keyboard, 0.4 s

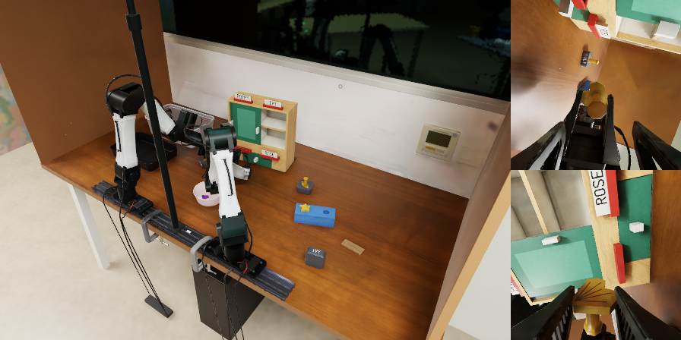R -75 783 1224, 44 7 90, -20 98 2, 38. L -134 764 1247, 94 25 -23, 29 -94 17, 61. Camera 901, 0 57 82, 100 1 0

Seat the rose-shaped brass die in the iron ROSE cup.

R> x38 L> d11 f3 s3 x1
